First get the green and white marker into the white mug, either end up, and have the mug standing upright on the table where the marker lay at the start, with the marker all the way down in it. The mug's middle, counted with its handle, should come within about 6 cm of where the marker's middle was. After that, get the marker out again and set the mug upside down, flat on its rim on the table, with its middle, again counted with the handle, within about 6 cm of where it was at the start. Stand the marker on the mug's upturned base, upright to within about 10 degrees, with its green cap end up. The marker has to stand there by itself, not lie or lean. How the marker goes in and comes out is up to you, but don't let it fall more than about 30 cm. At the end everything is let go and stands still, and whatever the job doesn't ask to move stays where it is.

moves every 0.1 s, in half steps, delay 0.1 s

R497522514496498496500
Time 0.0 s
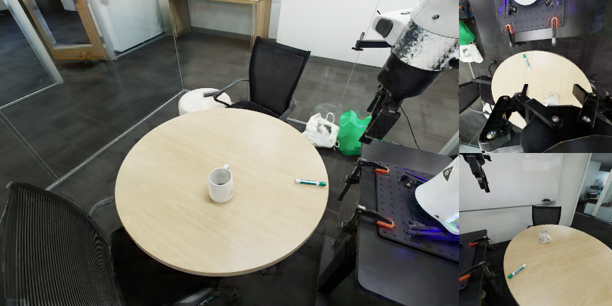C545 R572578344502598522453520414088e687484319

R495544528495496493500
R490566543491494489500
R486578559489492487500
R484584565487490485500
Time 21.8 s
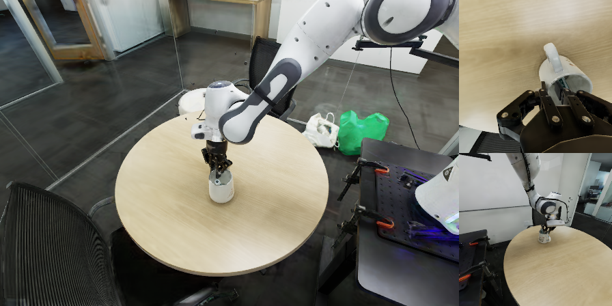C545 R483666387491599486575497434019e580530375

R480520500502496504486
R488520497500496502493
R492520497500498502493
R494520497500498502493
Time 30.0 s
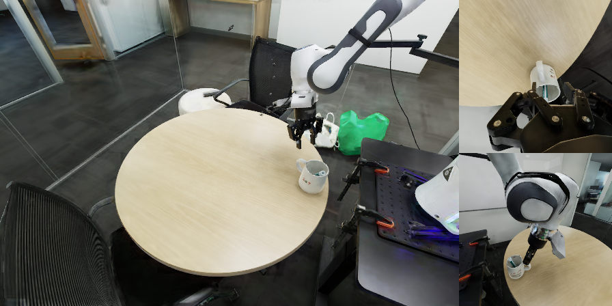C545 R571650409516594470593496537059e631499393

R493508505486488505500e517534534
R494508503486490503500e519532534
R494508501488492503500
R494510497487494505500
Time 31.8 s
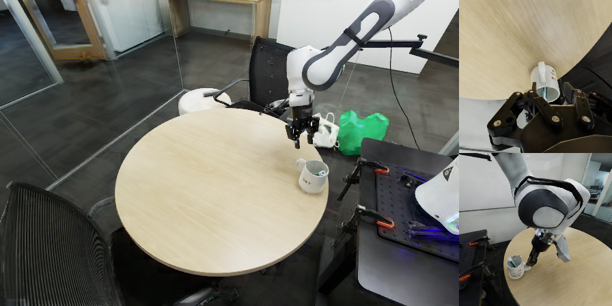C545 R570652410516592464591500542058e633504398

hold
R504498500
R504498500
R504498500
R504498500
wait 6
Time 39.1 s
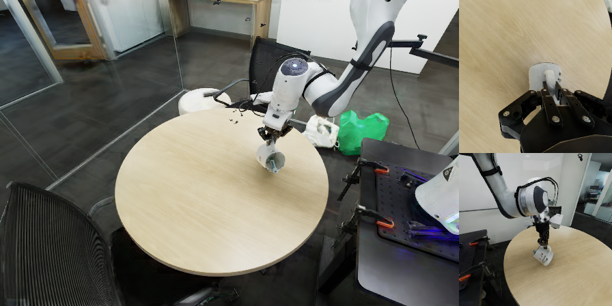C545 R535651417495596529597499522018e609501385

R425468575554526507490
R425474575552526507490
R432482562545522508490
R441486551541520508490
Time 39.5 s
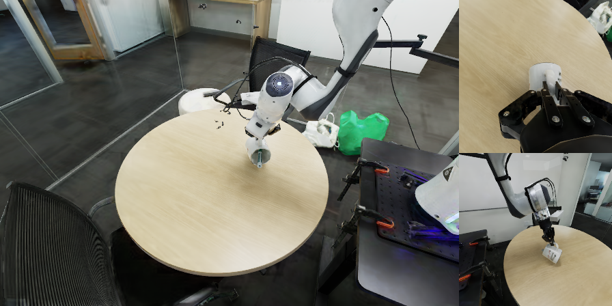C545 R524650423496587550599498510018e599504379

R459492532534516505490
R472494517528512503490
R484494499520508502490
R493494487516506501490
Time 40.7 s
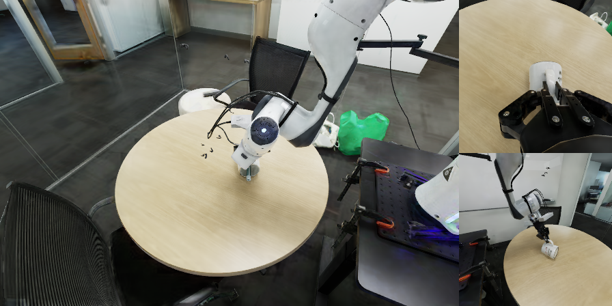C545 R516658408497579561600501505018e587511371

R523486490506504499490
R522486496504504498490
R524486500504504498490
R524486502
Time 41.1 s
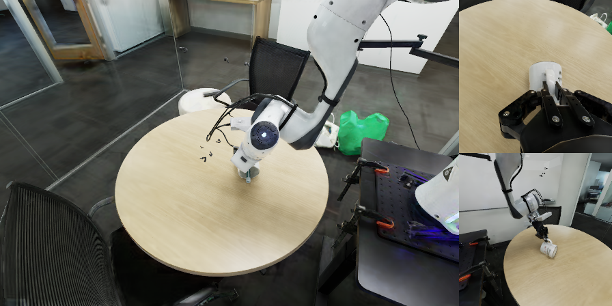C545 R516658406497579561600501504018e587511370

R524486502504504498515
R524486502504504498515
R524486502504504498515
R522484504504502498507
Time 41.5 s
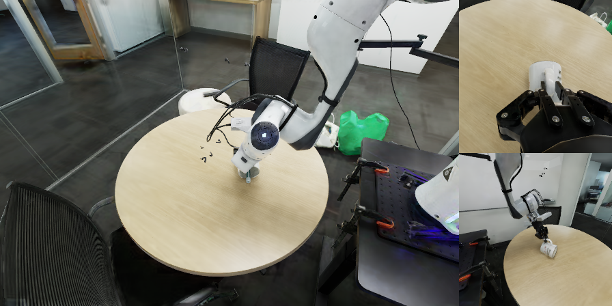C545 R517658405497579561600501504033e587511370

R517482510
R511480511
R507480511
R503486508
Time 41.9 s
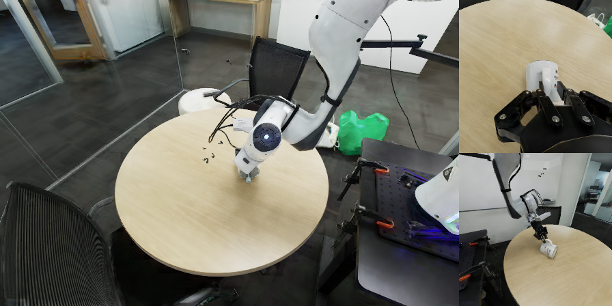C545 R519657406498578562600500503033e587510369

R502494504
hold
R500504500
R498506500490500499500
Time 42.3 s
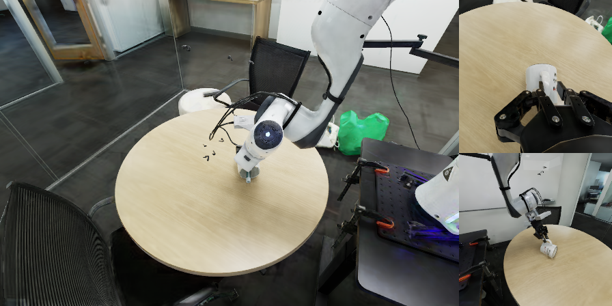C545 R519656406498578563600500503033e588509369

R498506500482500498500
R496508502466500499500
R496508504452498498500
R491506505444498499500
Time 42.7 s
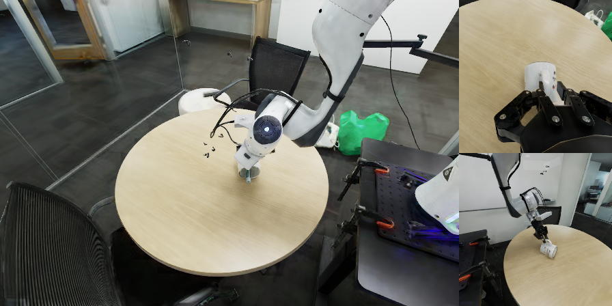C545 R521657406500584555600499501033e590508372

R487504507442496501500
R484504504440496502500
R478506502439496504500
R474508500439494504500
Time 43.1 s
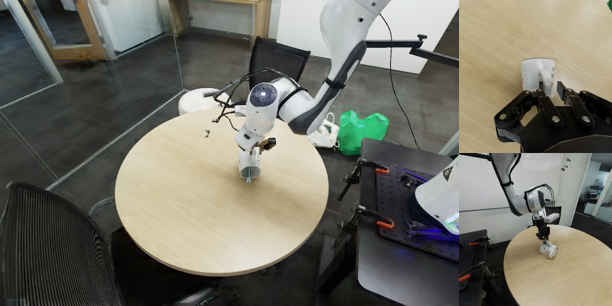C545 R523656407503595530600496500033e598508381

R470514499439494506500
R468518501439496508500
R469520505439496506500
R469522507439498506500
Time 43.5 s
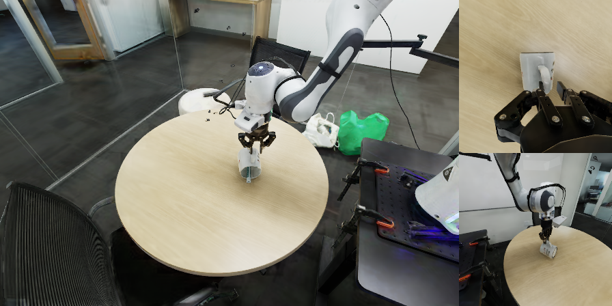C545 R523656407503600503600497501033e606512392

R469522509439498506500
R467524511439498506500
R465524513439498508500
R462526515439500508500
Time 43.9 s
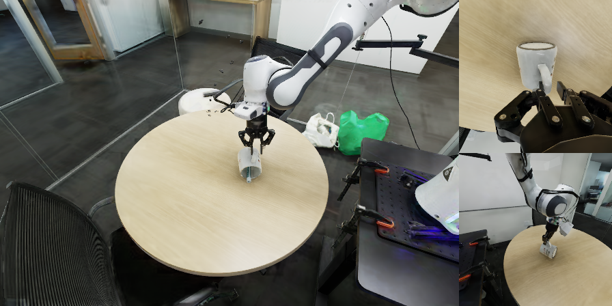C545 R524658407506597476600495503033e612522402

R462526517437502510500
R464520517453502510500
R464518517457502512500e496602526
R466516517459502510500
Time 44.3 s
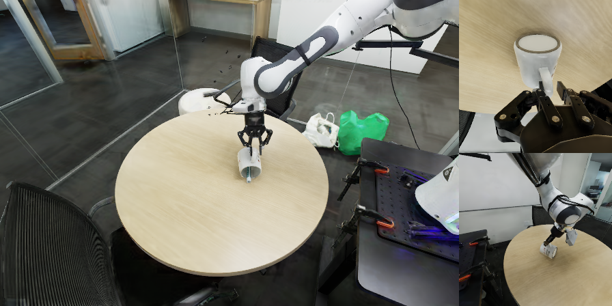C545 R523661408506589455600495503033e614534407

R470512517461502510500
R470512519465502511500
R470512519471502511500
R472512517475502510500
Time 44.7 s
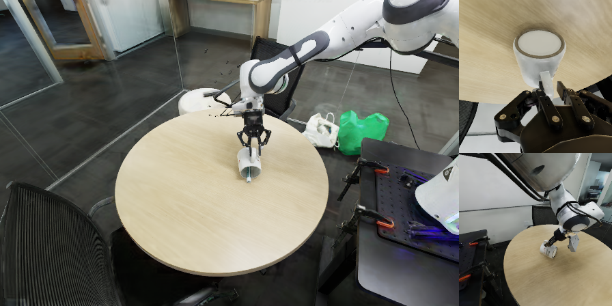C545 R522661408506582443600495504033e613542408

R474508516481502510500
R474506516487502511500
R476504516489502509500
R480502516491502509500
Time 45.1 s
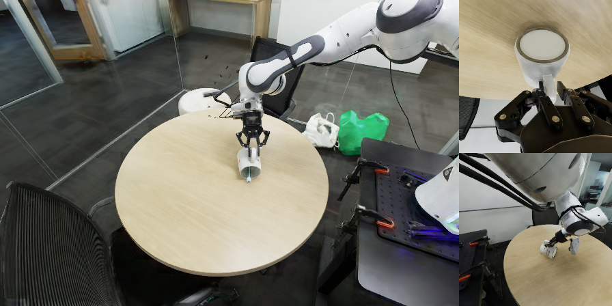C545 R521662408506578438600495504033e612547408

R482502516493502509500
R484504517495502510500
R491502515495502506500
R495500512
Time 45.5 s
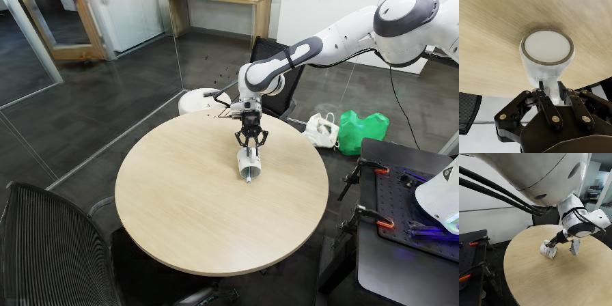C545 R519663409503576435600499504033e611550408

R497498506
hold
hold
hold
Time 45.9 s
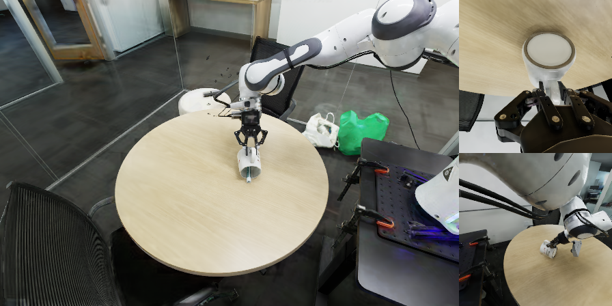C545 R519663410502576435600500503033e611551408

hold
hold
hold
hold
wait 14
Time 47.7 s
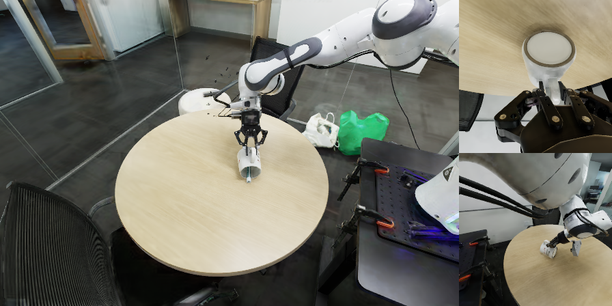C545 R519662410502576435600500503033e611551408

hold
hold
hold
R498502502502502500467
R498502502502500500467
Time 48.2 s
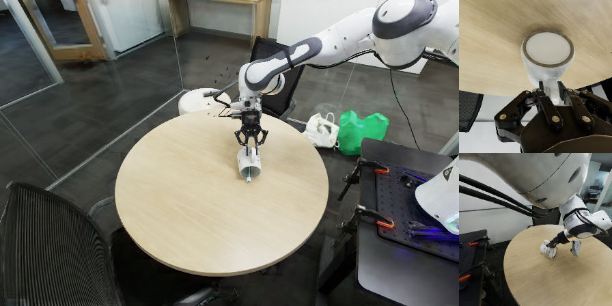C545 R519662410503576435600499503030e611550408

R498502502502500502470
R498502502502500502480
R498502500500500502482
R498502500500500502482
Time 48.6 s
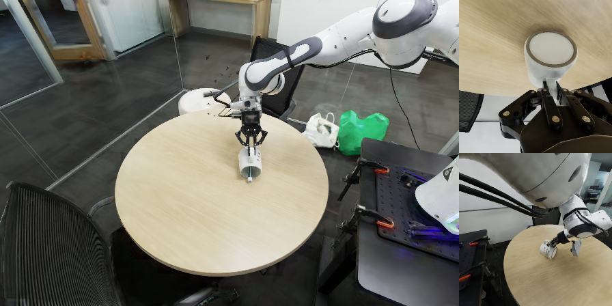C545 R519662410503576435600499503018e611550408

R498502500500500502482
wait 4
R498494500
R498484500
R498474498506500501490
R499462494512500501490
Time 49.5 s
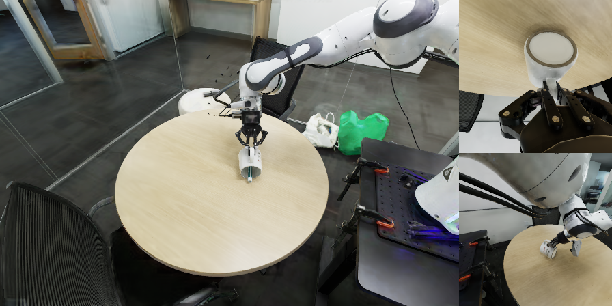C545 R519662410502576435600500503018e612549409

R499456488522500500490
R502450482530500499490
R505450472538500498490
R509452467545498496490
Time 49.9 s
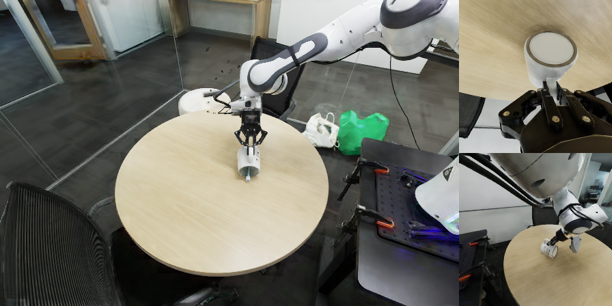C545 R517660408500584446600502502018e613541408

R514456463549500497490
R517462465553500495490
R519468472555500495490
R516470475559500495490
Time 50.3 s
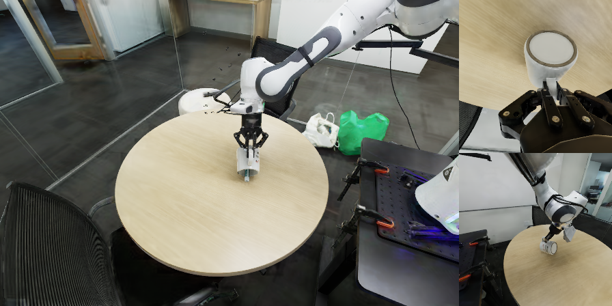C545 R518659402499594466600502503018e613528404

R510468483558502497490
R505466488560502498490
R500464502558502499490
R495462512556502499490
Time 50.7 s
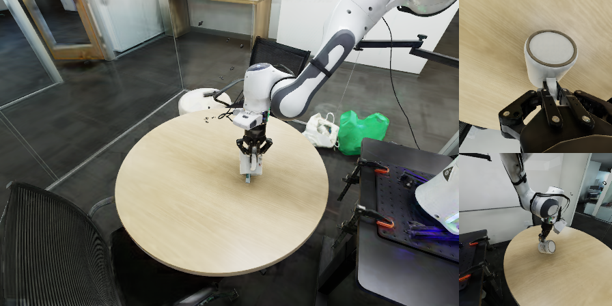C545 R520659398501600492600500504018e607517396

R489462529548502500490
R486462543540502502490
R482464559530502505490
R481468571522502504490
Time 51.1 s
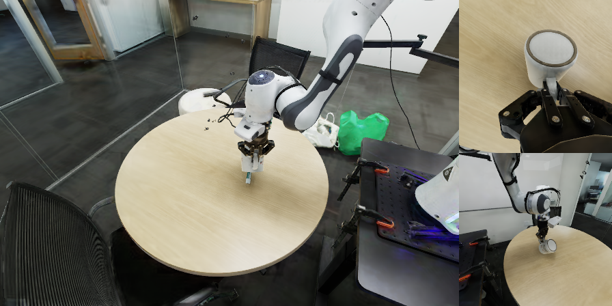C545 R521658401501599511600498504018e602511388

R481470579514502503490
R476472582512502503490
R470472586508500505490
R468474587508498503490
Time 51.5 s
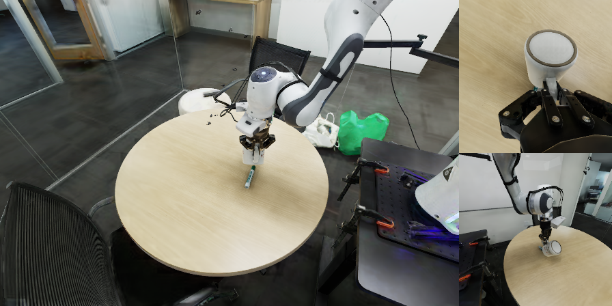C545 R523657410501599515600499502018e603510388

R466470587506498503490e503510510
R464468585
R456466566
R449462551
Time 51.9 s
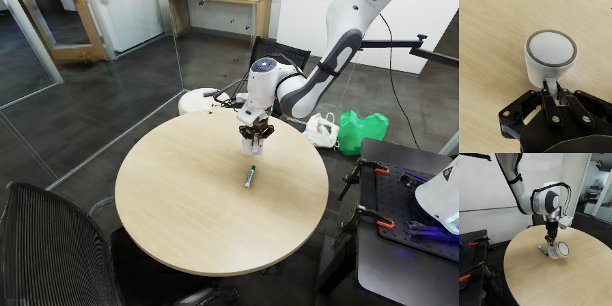C545 R522654421499599516600500502018e604510389

R436468522
R422472497500496498490
R408482469
R400490450500494496490
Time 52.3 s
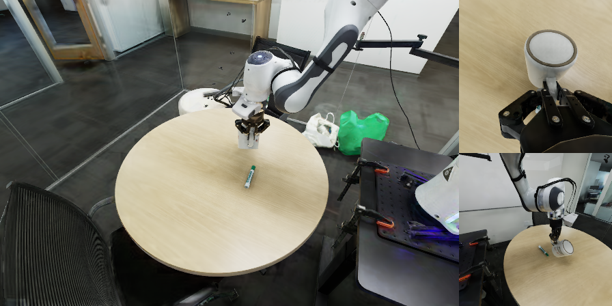C545 R516651422498599516600501503018e603511389

R408494453500496496490
R408496449502498496490
R408496451502500498490
R414496458
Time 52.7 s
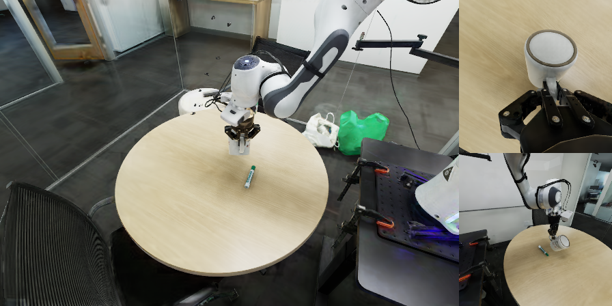C545 R506652413498599516600501508018e598514386

R414496458502502498490
R417498460
R421498462
R429500469502504498490
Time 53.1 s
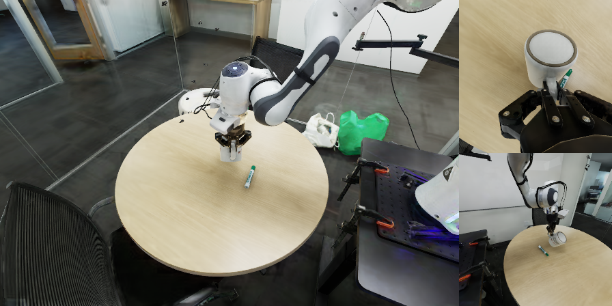C545 R498653405498599516600501510018e593517384

R436502476
R445502483
R453500490
R460502494502506498490
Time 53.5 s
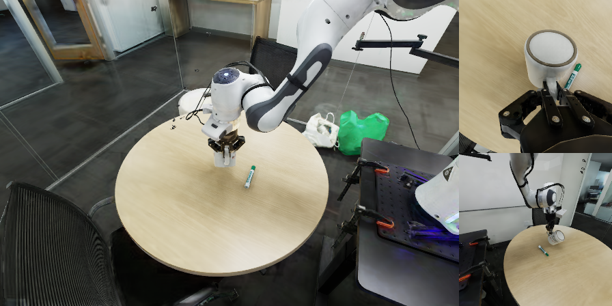C545 R493655401497599516599501511018e590520382

R464502499502506498490
R466502499502504496490
R468502501504504496490
R470502503504504498490
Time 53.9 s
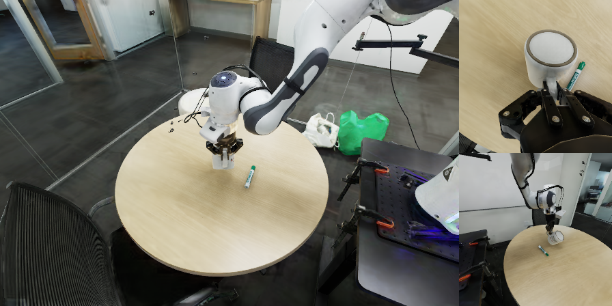C545 R492657400498599515599501511018e588522382

R471500505504504498490
R473498508504504498490
R473496510504504498490
R473494510506504499490
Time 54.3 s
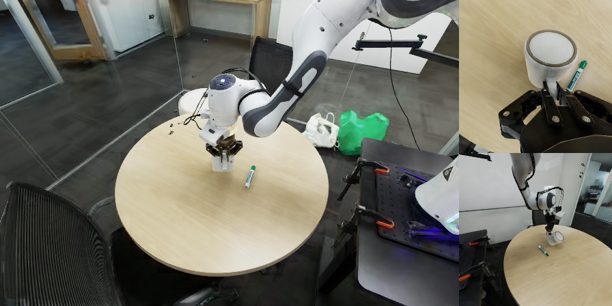C545 R492658399498599514599501511018e588524382

R473492510506504499490
R473490510506504499490
R473488510506504499490
R473488510506504499490
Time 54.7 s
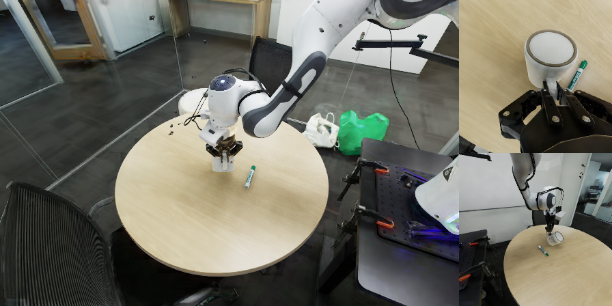C545 R492659399498599514599500510018e587524382

R475490508506504499490
R479492506
R487496507
R495500508
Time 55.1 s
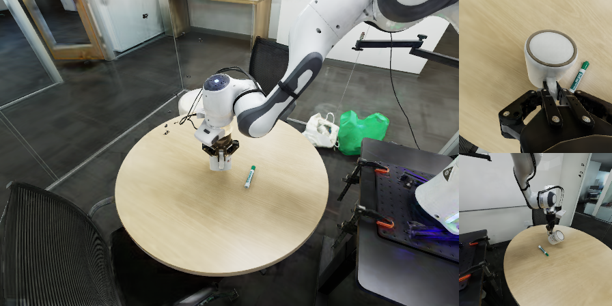C545 R489657399499599517600500509018e586525381

R501502506
R506502505
R504500500
R502498498
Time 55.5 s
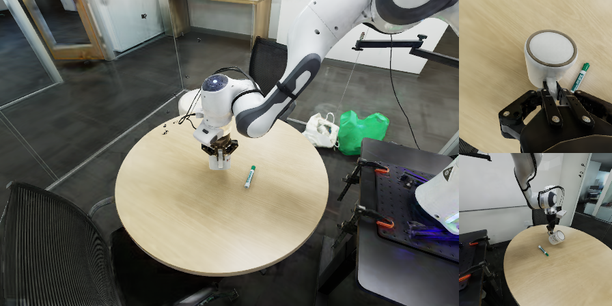C545 R488658401499598518600499508018e586526381

R502496498
R502496498
R502496498
R502496498
R502496498
R502496498
R502496498
R502496496
R502498496
R502498496
R504500498
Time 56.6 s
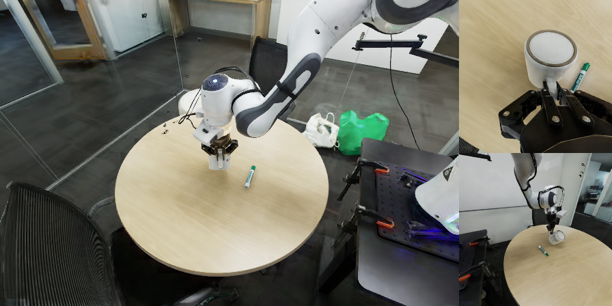C545 R488658400499599517600499508018e586526381

R504500498
R504500498
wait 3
R500496502
hold
hold
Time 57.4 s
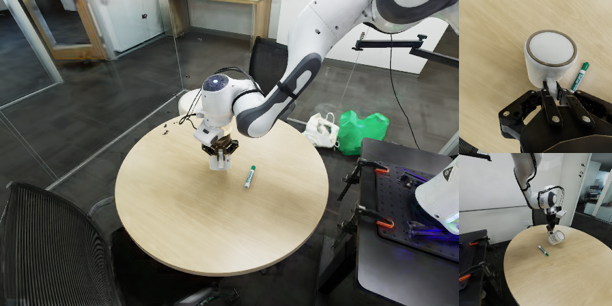C545 R488657400499599517600499509018e586525381

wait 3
R501506488
R502510478
R506516460504500502490
R505520446506500503490
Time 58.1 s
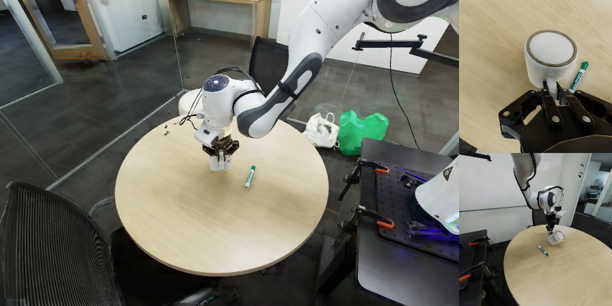C545 R489658398499599517600499509018e585525380

R506524436510500501490
R508524436514502501490
R505522444522502502490
R504522452528502505490
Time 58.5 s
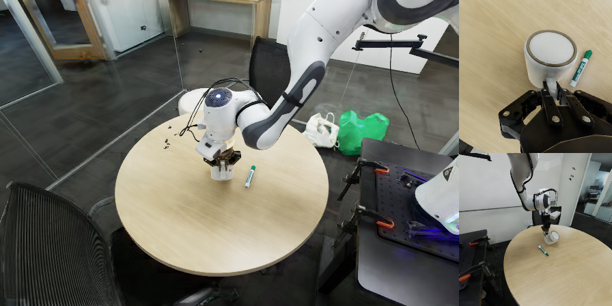C545 R491663388499598521600499509018e583525376

R504520462534502505490
R501520468538502506490
R501522470536502505490
R501528470532502503490
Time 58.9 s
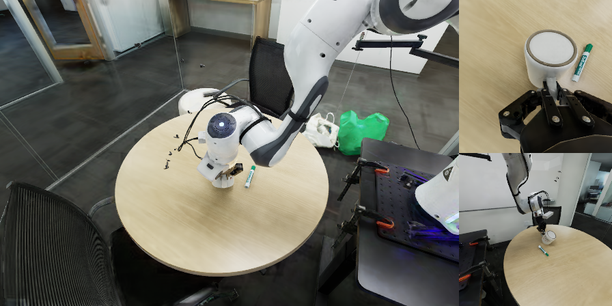C545 R491666381497593537600500509018e578524367

R503532472522502502490
R504538474516502500490
R504542480510502499490
R503548484506502499490
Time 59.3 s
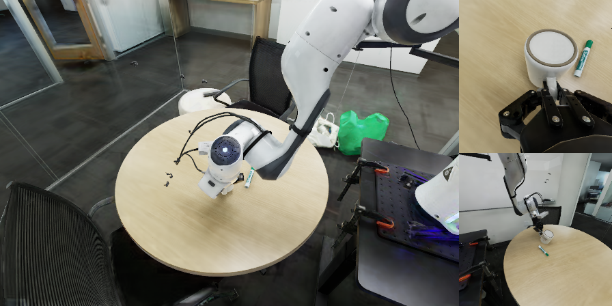C545 R492668377495589545600501510018e575525360

R503552484
R504558482
R503554486
R503552490
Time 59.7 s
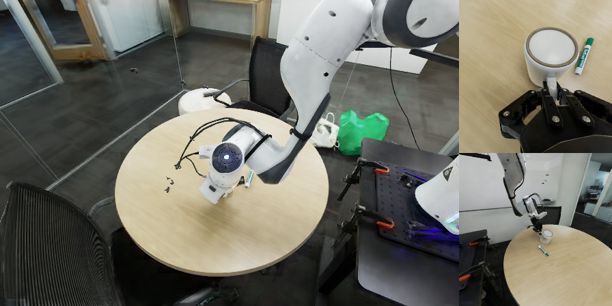C545 R492669375494589545599501510018e574525359

R501548494
R500546496
R500544498502504496526
R500544498502504496526
